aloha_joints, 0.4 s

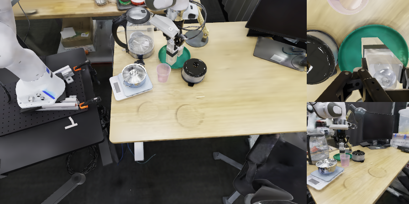R joints 2 29 -5 -106 5 135 -30, 641 -29 130, 0 0 -100, -41 91 0, 45. Camera 332 -597 760, 15 42 -89, 94 -34 0
[0.035, 0.500, -0.081, -1.853, 0.080, 2.357, -0.531, 0.51]

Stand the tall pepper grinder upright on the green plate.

[0.035, 0.501, -0.081, -1.849, 0.079, 2.356, -0.525, 0.78]
